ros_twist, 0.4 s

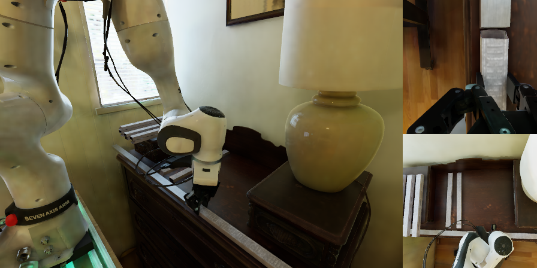R 360 -171 4, 0 15 -99, 100 0 0, 33. Camera 5 -563 463, 64 69 -35, 73 -68 -1

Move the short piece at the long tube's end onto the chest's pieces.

twist: {linear: {x: -0.011, y: -0.002, z: 0.076}, angular: {x: 0.00, y: 0.00, z: -0.02}}
gripper: {position: 0.000}
